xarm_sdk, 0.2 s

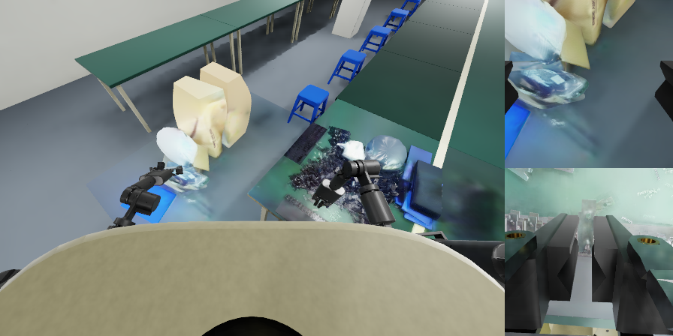R 444 -342 85, 0 1 -100, -59 -81 0, 8. L 608 416 186, 75 2 -66, 1 -100 -3, 78. Base. Camera 120 0 935, 54 0 -84, 0 -100 0
right.set_servo_cartesian([443.6, -341.5, 85.3, -179.7, 0.5, -35.9])
right.set_gripper_position(89)
left.set_servo_cartesian([608.2, 415.9, 186.2, -177.7, -49.0, -1.2])
left.set_gripper_position(850)
base.move(0.0, 0.0, 0.0)

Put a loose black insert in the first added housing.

right.set_servo_cartesian([438.8, -343.9, 82.4, -179.5, 0.6, -36.2])
right.set_gripper_position(37)
left.set_servo_cartesian([608.2, 416.1, 186.3, -177.8, -49.0, -1.2])
